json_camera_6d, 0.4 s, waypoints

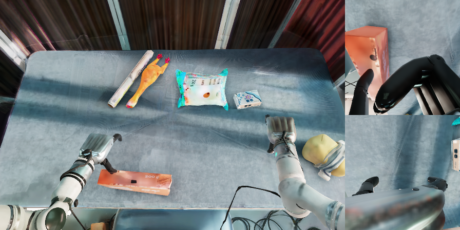R 339 75 794, 4 39 92, 10 -92 39, 100, tips -1 71 137, -7 157 143, -16 79 91, -33 80 77, -49 79 65. L -194 139 778, 40 44 81, 2 -88 47, 98, tips -9 69 143, -4 155 150, 11 78 90, 26 80 78, 42 87 67. Camera 863, -3 -46 -88
{"right": {"position": [0.339, 0.075, 0.794], "rotation": [-0.994, -0.076, 0.074, 0.099, -0.916, 0.389], "gripper": 0.100, "thumb": [-0.001, 0.071, 0.137], "index": [-0.007, 0.157, 0.143], "middle": [-0.016, 0.079, 0.091], "ring": [-0.033, 0.080, 0.077], "little": [-0.049, 0.079, 0.065]}, "left": {"position": [-0.194, 0.139, 0.778], "rotation": [-0.917, 0.168, 0.362, 0.023, -0.883, 0.468], "gripper": 0.098, "thumb": [-0.009, 0.069, 0.143], "index": [-0.004, 0.155, 0.150], "middle": [0.011, 0.078, 0.090], "ring": [0.026, 0.080, 0.078], "little": [0.042, 0.087, 0.067]}}

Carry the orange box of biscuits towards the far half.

{"right": {"position": [0.339, 0.075, 0.794], "rotation": [-0.994, -0.076, 0.074, 0.099, -0.916, 0.389], "gripper": 0.104, "thumb": [-0.001, 0.072, 0.137], "index": [-0.007, 0.157, 0.143], "middle": [-0.016, 0.079, 0.091], "ring": [-0.033, 0.080, 0.077], "little": [-0.049, 0.079, 0.065]}, "left": {"position": [-0.176, 0.187, 0.733], "rotation": [-0.918, 0.044, 0.393, 0.152, -0.878, 0.454], "gripper": 0.104, "thumb": [-0.009, 0.070, 0.143], "index": [-0.004, 0.155, 0.150], "middle": [0.011, 0.078, 0.090], "ring": [0.026, 0.080, 0.078], "little": [0.042, 0.087, 0.067]}}
